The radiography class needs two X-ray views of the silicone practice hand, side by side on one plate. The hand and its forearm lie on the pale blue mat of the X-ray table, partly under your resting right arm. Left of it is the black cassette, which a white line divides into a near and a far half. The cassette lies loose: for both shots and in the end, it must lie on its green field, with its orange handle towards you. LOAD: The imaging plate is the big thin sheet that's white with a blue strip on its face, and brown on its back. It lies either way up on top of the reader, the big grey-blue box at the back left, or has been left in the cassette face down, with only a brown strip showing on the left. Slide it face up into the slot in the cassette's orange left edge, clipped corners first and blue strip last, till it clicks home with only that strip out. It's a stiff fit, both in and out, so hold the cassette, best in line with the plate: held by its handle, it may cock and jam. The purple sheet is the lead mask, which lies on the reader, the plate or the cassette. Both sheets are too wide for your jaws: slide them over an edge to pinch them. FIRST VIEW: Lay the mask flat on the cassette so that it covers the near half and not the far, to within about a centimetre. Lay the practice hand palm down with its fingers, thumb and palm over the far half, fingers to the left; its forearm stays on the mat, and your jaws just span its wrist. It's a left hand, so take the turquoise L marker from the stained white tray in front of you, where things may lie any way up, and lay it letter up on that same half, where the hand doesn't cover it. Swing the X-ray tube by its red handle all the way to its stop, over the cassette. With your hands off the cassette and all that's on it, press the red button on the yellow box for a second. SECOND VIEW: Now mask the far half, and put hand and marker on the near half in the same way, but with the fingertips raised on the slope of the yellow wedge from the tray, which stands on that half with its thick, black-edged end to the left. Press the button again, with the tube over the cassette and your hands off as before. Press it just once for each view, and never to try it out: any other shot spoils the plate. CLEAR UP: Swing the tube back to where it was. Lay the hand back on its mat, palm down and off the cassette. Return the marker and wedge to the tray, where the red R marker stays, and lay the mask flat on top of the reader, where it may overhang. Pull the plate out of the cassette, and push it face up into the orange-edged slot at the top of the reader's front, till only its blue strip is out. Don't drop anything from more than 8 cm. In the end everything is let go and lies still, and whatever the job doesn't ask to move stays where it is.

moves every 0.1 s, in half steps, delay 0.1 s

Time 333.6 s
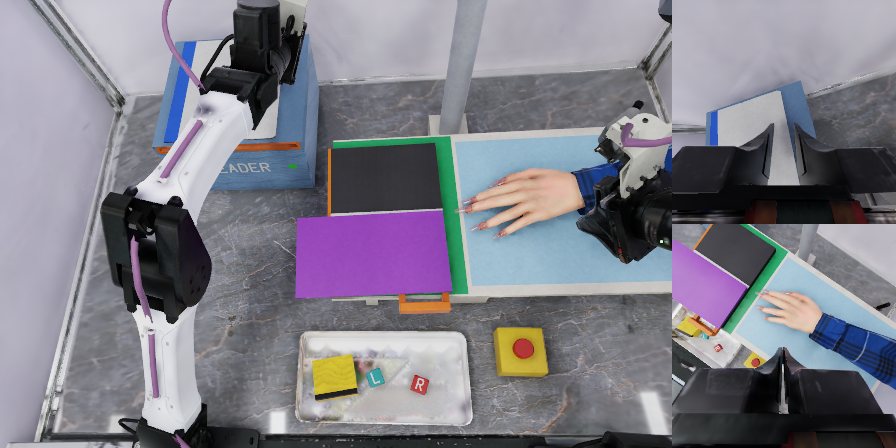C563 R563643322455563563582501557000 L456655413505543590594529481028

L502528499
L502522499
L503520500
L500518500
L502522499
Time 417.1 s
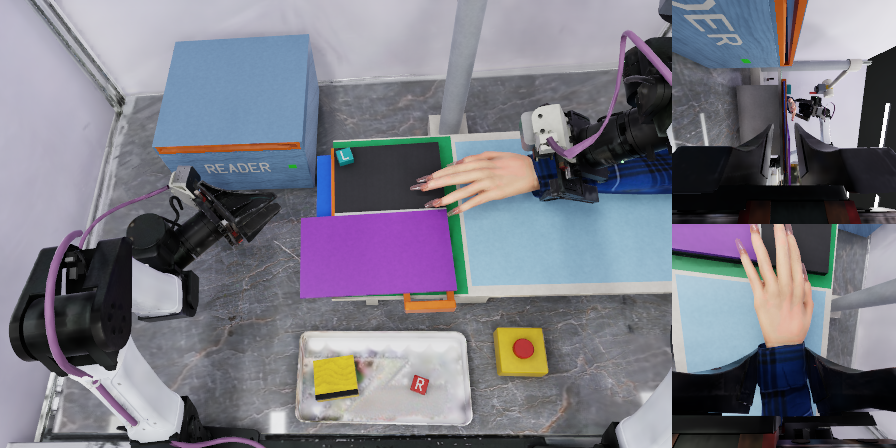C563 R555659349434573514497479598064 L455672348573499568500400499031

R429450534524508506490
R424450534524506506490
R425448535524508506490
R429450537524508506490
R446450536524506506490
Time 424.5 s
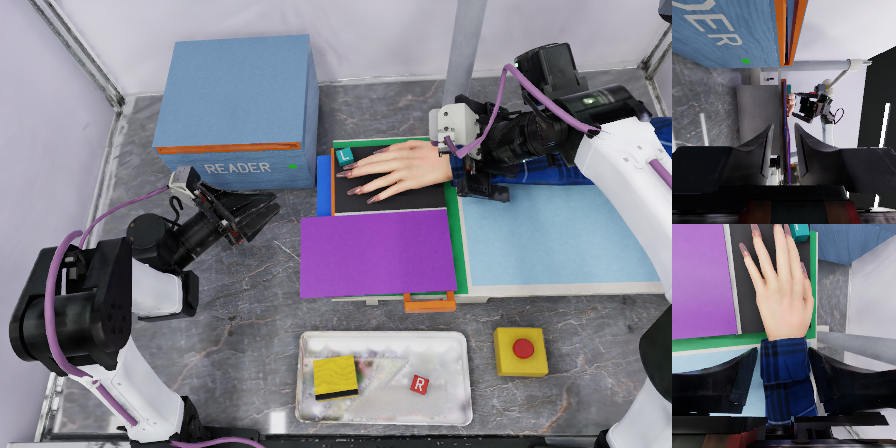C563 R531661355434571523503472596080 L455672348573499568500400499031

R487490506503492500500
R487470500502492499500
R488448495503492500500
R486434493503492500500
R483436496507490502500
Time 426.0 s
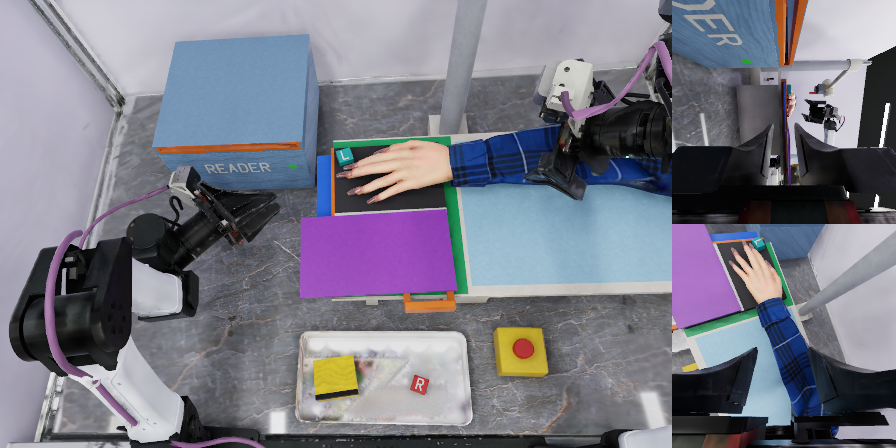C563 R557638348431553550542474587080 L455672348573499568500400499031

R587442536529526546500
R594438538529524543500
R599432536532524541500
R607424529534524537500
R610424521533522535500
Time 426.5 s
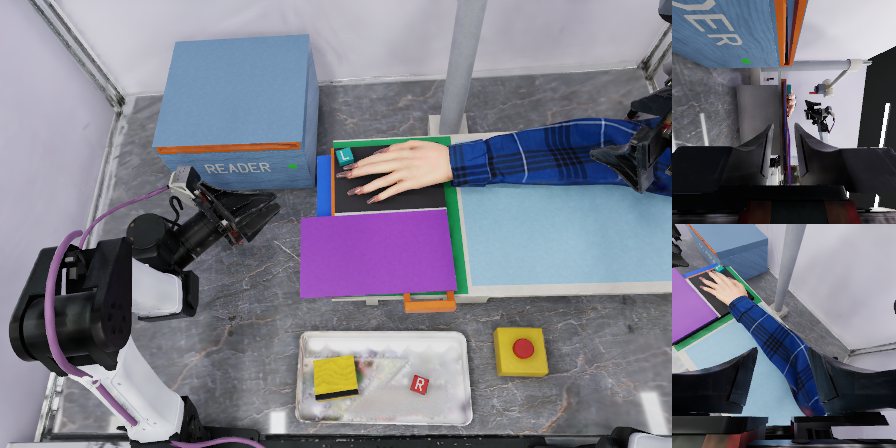C563 R581631350439531573572484567080 L455672348573499568500400499031

R612420517532522531500
R615416517532520528500
R606418538531518526500
R600418562529514525500
R580436590524506522500
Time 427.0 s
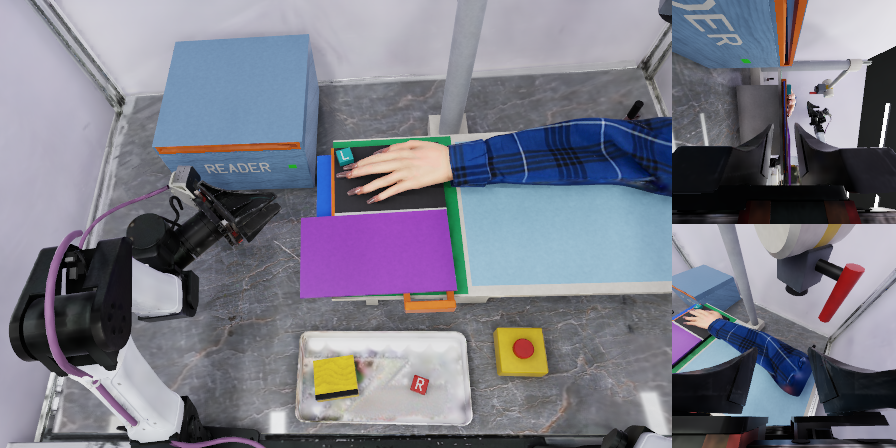C563 R605618350454510588589497546080 L455672348573499568500400499031

R569448605520502517500
R542460580518498506500
R520470551519498497500
R506476532518496490500
R504480526517496486500
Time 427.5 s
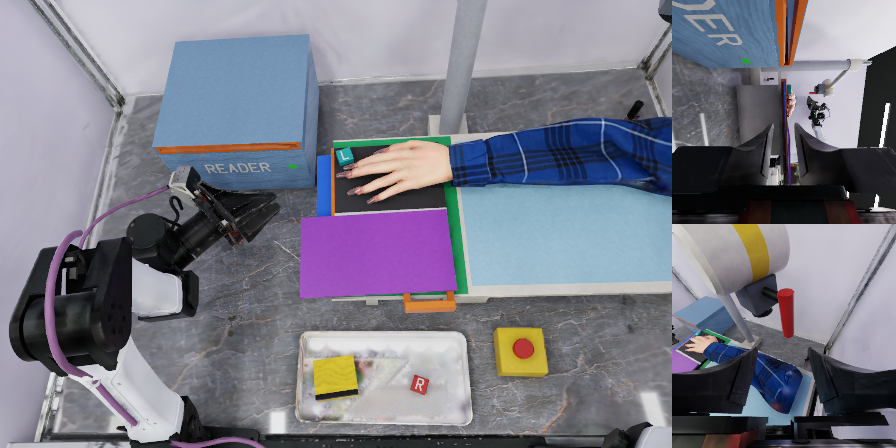C563 R613614360456502590590508544080 L455672348573499568500400499031

R504486526515496484500
R504486526515496484500
R504490523515496484500
R504496517512498487500
R499498511509498489500
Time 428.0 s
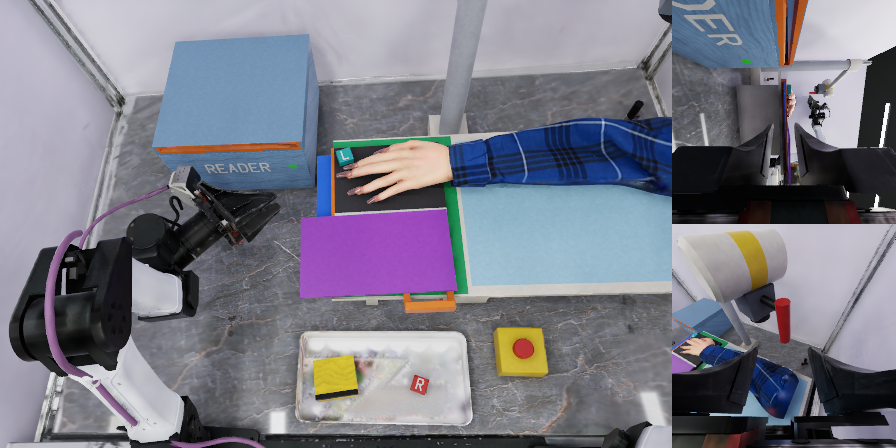C563 R615612363456500590590504544080 L455672348573499568500400499031

R497496505506498492500
R497496503
hold
hold
hold
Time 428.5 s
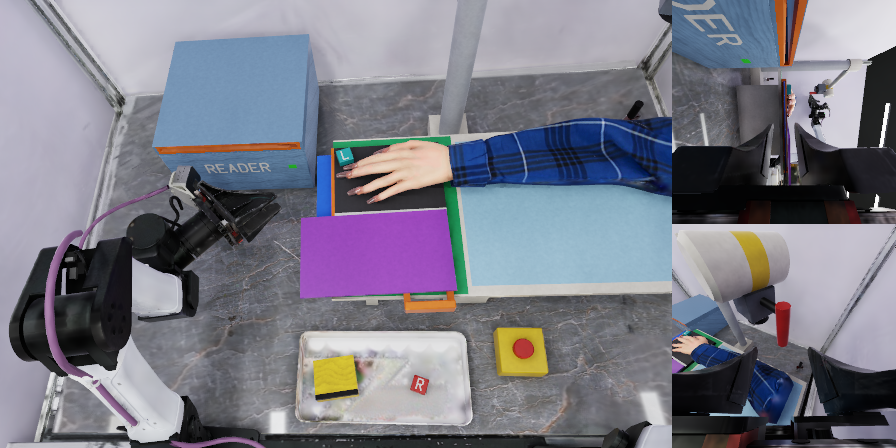C563 R614611364455499589589498545080 L455672348573499568500400499031

hold
R486504515497488503468
R477504525497476503468
R471506533495470504476
R474512522494476505500
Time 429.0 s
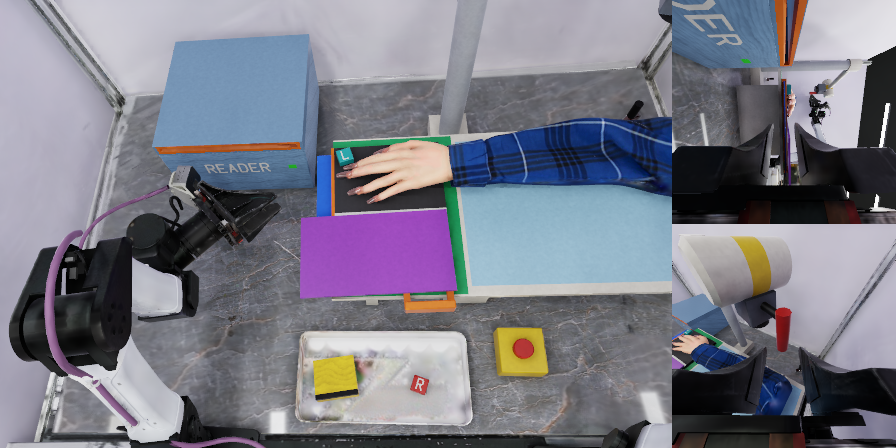C563 R613610368449498586586496551049 L455672348573499568500400499031

R478512514494480505500
R481506508494484505500
R484500512495484504500
R485504513494486505500
R485510513491486505500
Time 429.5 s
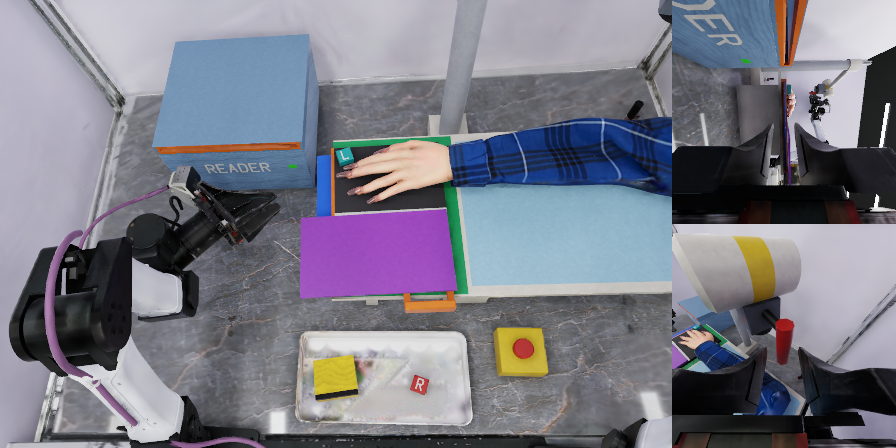C563 R610610372441498580580495559049 L455672348573499568500400499031

R486512512490488506500
R486512512490488506500
R490512506491490505500
R493512501491492505500
R495514497492496507500
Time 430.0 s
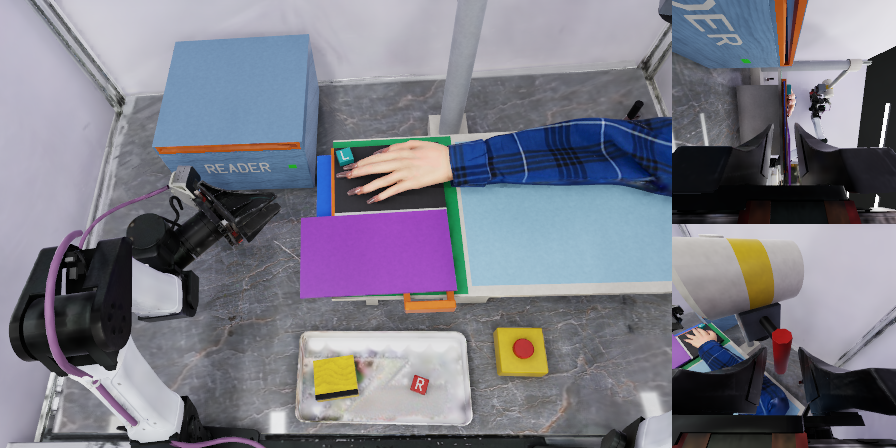C563 R608610375436498577577496564049 L455672348573499568500400499031

R496512495492496507500
R496510495494498505500
R496510495494498505500
R497510497494498505500
R499510496494500505500
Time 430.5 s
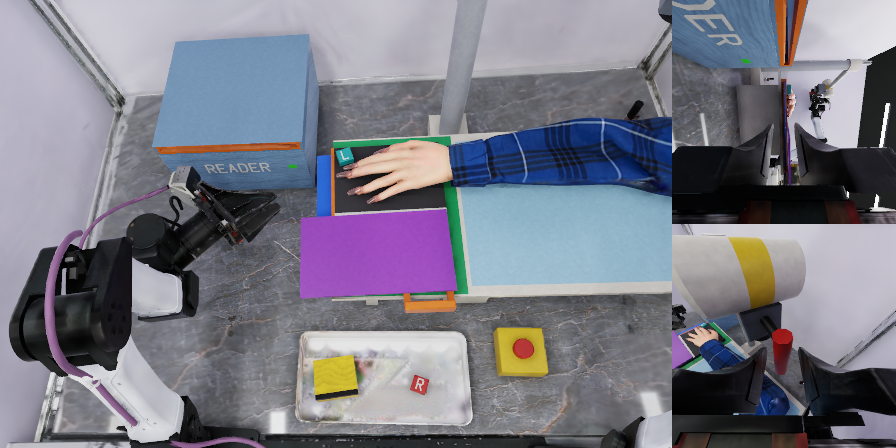C563 R608610374435498576576496565049 L455672348573499568500400499031

R499510496494500505500
R500510497495500504500
R500508497
hold
hold
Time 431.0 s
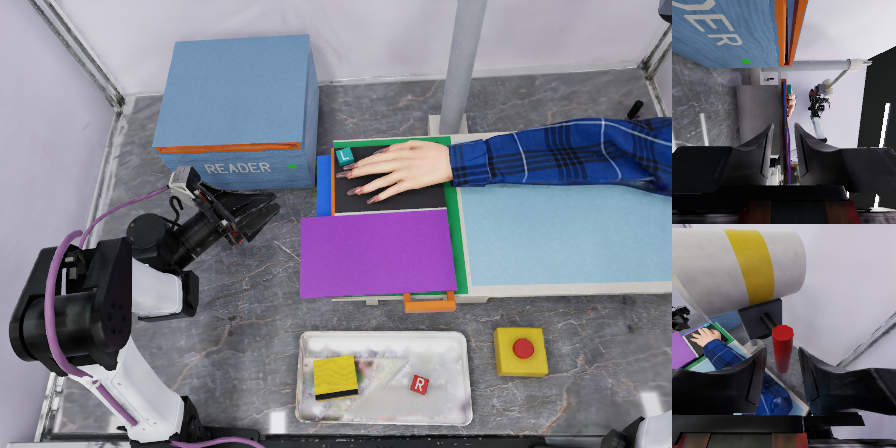C563 R608612374435499576576499565049 L455672348573499568500400499031

hold
R502496499
R500496500
R499496498
R499496498
R500496500
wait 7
R500496500500500500469
R500496500500500500469
R500496500500500500477
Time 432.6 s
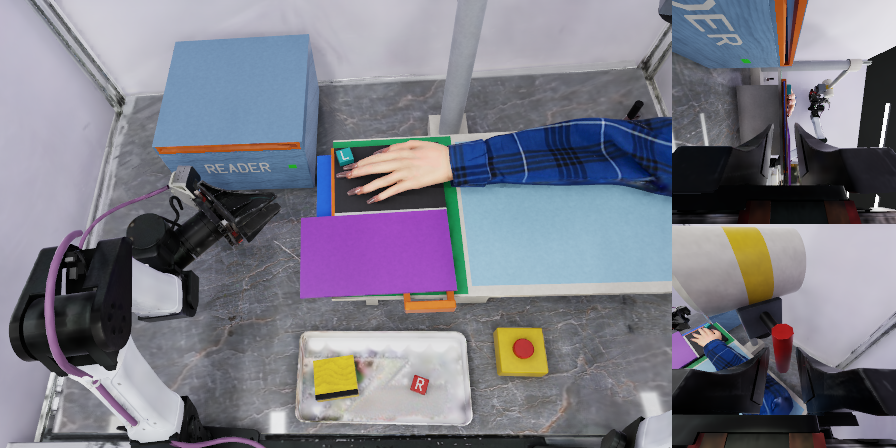C563 R608612374435499576576500565020 L455672348573499568500400499031

hold
R500496500
R502496499
hold
hold
R486496478
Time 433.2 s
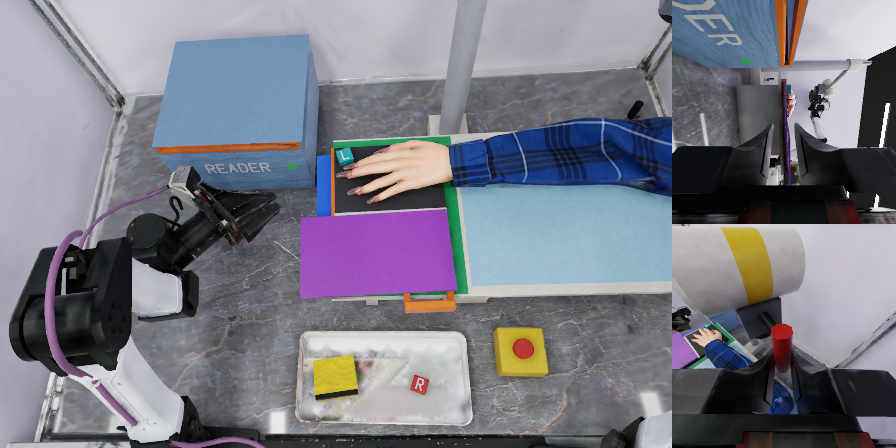C563 R608612374435499576576501565020 L455672348573499568500400499031

R476496457502496499500
R467496436
R458496423502492499500
R454496418503492497500
R450496417503490497500
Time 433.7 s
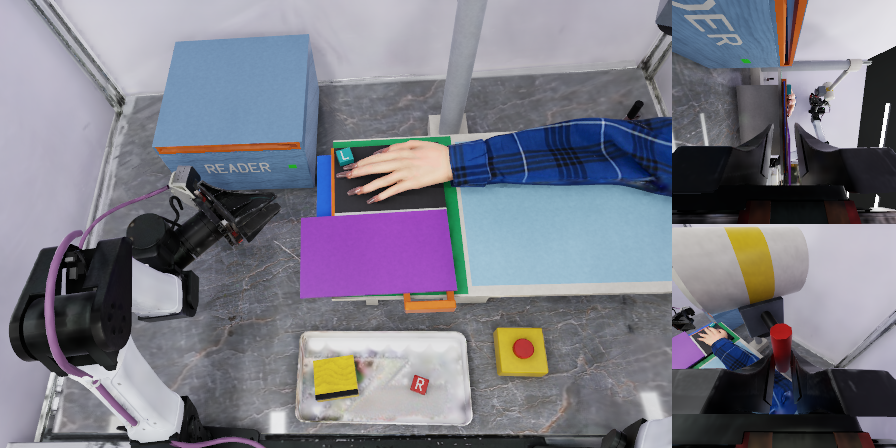C563 R605612366436500577577502564020 L455672348573499568500400499031

R444496413503490497500
R440498412503490497500
R433498410502490499500
R427500409503490500500
R424500412501494502500
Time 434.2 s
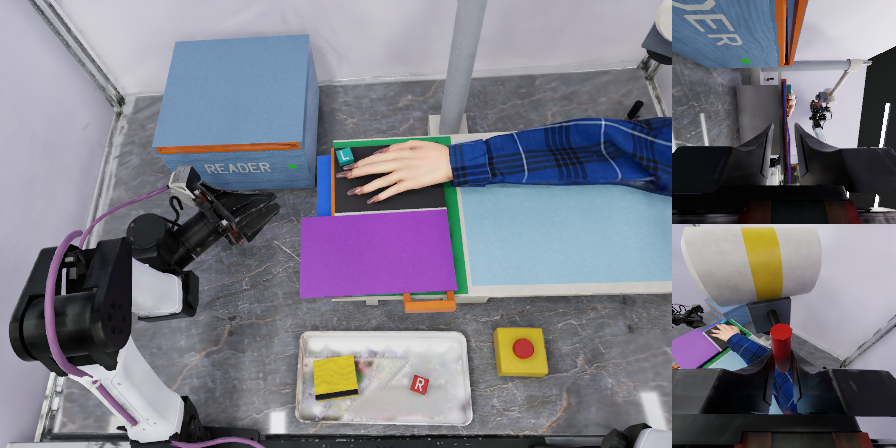C563 R596612352437500577577501563021 L455672348573499568500400499031

R421502415500496503500
R441502440
R439502447498504501500
R437504448498512501507
R440506451498512501500
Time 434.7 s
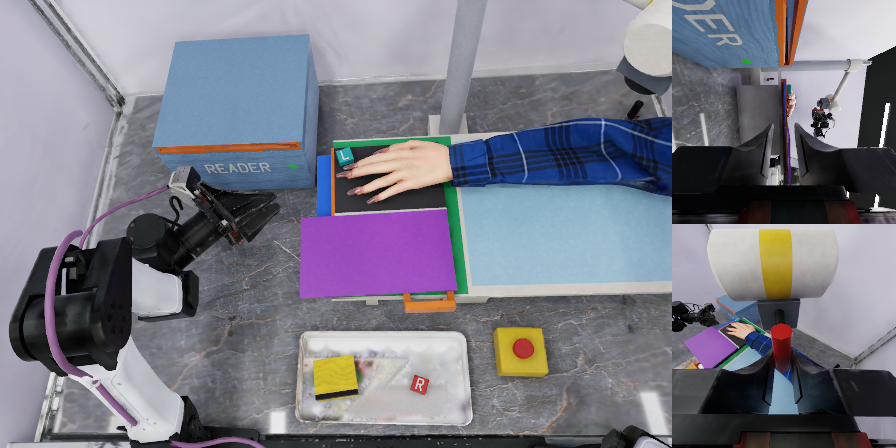C563 R586612340439500579579501561021 L455672348573499568500400499031

R429504448500516503500
R428504453501520502500
R432506458501526502500
R425504459501530502500
R429504466501536502500
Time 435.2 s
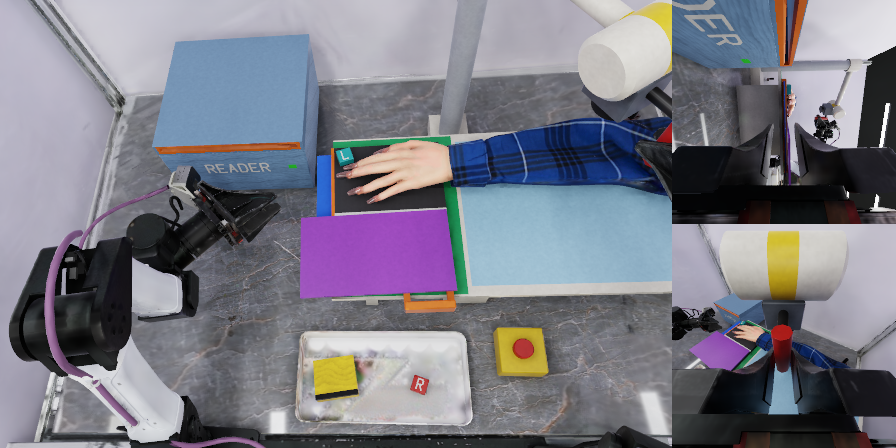C563 R569611328446500584584500554021 L455672348573499568500400499031

R442506476501540502500
R449504483503546503500
R455504491503552503500
R464504494503554503500
R463504497501558504500
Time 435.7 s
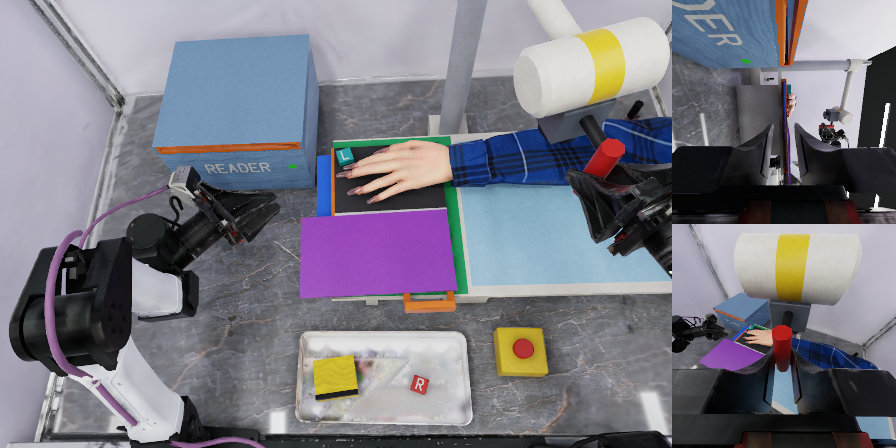C563 R549611320457500590590500543020 L455672348573499568500400499031

R471504503502564506500
R473504505502562506500
R467504507501562504500
R462504508501562504500
R460504508498560504500
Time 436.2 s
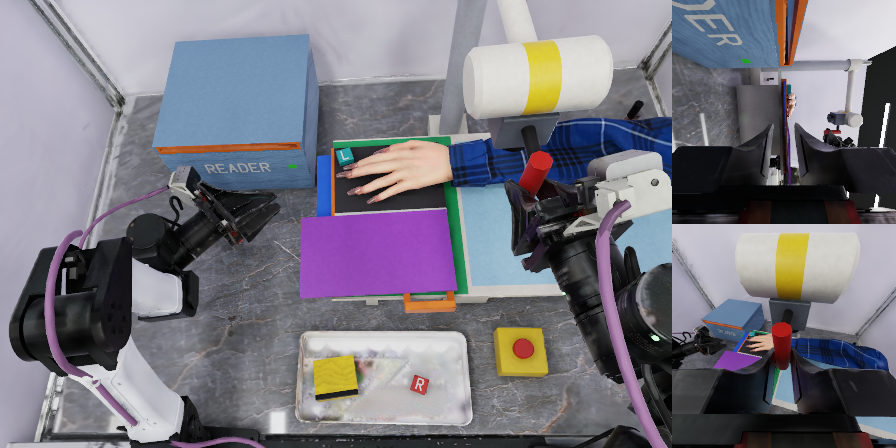C563 R535611319480499598598501520021 L455672348573499568500400499031

R454498508502558506500
R451500510502558506500
R457504511501552504500
R454504513501546504500
R451506516501540504500
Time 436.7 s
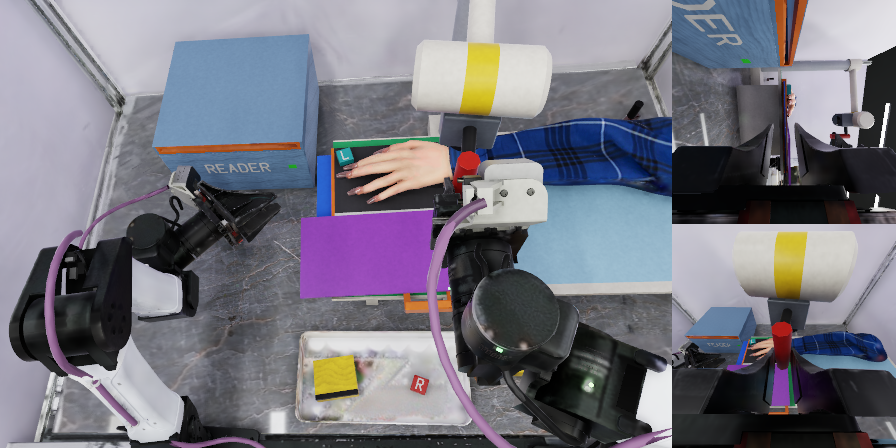C563 R519611320503499600600501497021 L455672348573499568500400499031

R458506515501534504500
R452506518500524503500
R448506519500516503500
R445506518501510502500
R443506520
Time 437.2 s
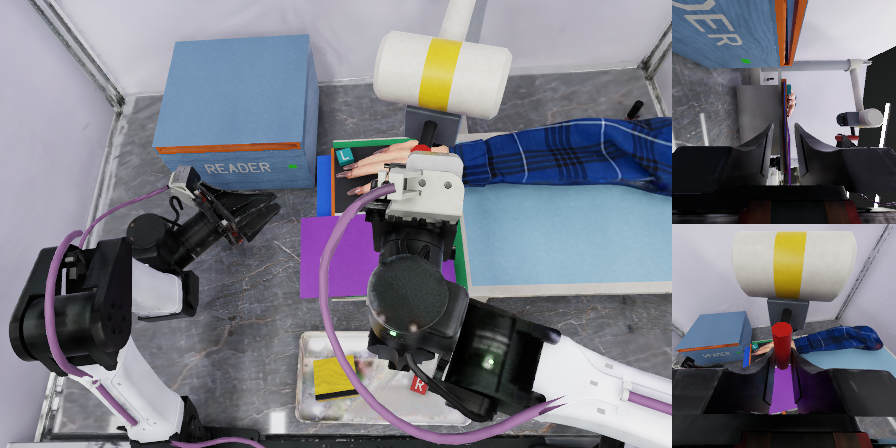C563 R509611323516500599599500484021 L455672348573499568500400499031

R450508519
R453508519
R456508519
R457508518
R462508517
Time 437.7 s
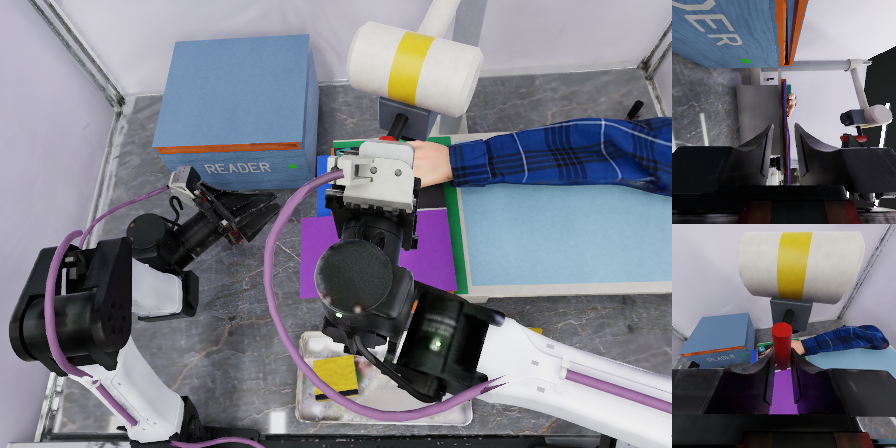C563 R502611326518499598598500482020 L455672348573499568500400499031

R463508516
R472508513
R474508512
R474508512
R474508512
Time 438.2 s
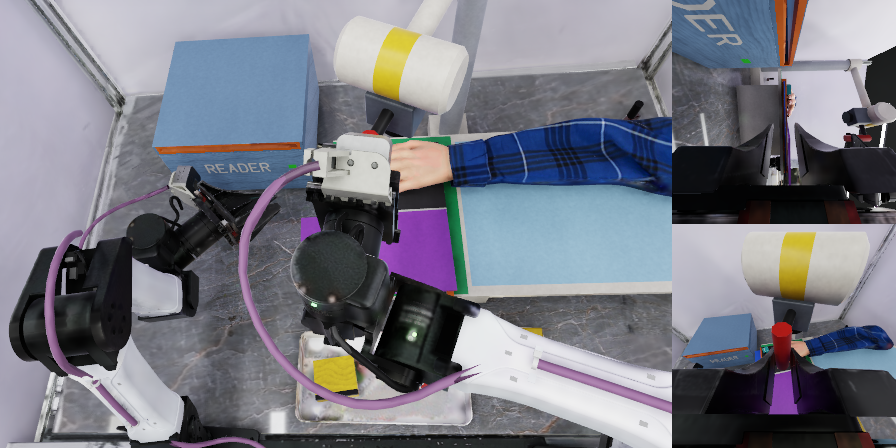C563 R498611328518499598598501482020 L455672348573499568500400499031

R471508512
R471508515
R468508515
R466508513501492502500
R465508512501488502500
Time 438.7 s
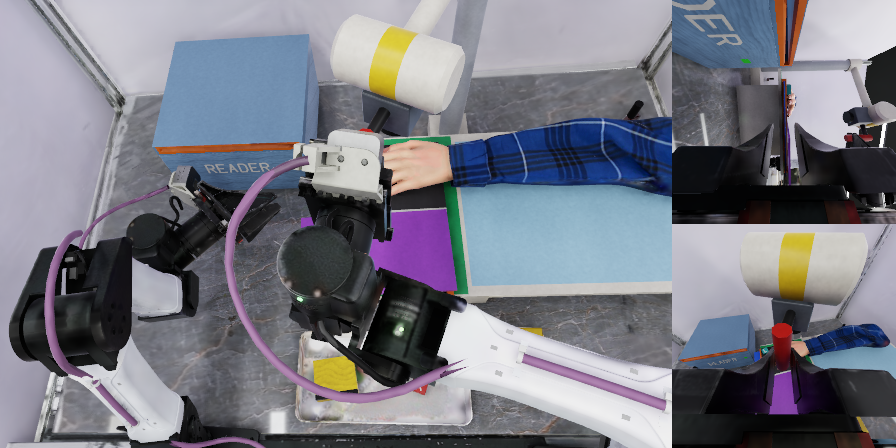C563 R498611328523499597597500477020 L455672348573499568500400499031

R465508512501486502500
R465508512501486502500
R465508512501486502500
R465508512501486502500
R465508512501486502500
R465508512501488502500
R465508512501486502524
R465508512501486502524
R468510509501488502519
